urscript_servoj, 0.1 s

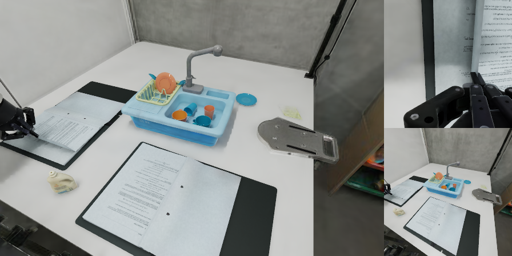R joints 62 45 -17 -125 31 179 109, 463 336 62, 27 1 -96, 96 3 27, 2. Camera 223 -369 559, 67 29 -69, 39 -92 0
servoj([1.0857, 0.7924, -0.2988, -2.1897, 0.5477, 3.1239, 1.9060])
rq_move(250)

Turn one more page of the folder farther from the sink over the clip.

servoj([1.1245, 0.7052, -0.3770, -2.1896, 0.5070, 3.0070, 1.9057])
rq_move(255)
